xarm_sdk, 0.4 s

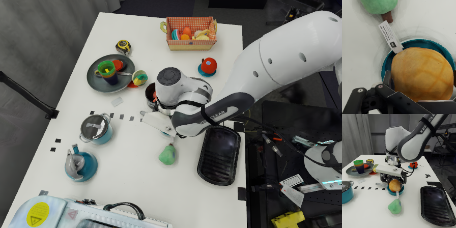R 624 -86 42, 0 1 -100, 95 -31 0, 88. Camera 563 245 832, 7 -43 -90, -99 -16 0
arm.set_servo_cartesian([624.2, -86.1, 42.1, -180.0, -0.3, 72.0])
arm.set_gripper_position(845)

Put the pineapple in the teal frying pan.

arm.set_servo_cartesian([621.4, -88.0, 49.0, -179.8, -0.2, 72.1])
arm.set_gripper_position(849)
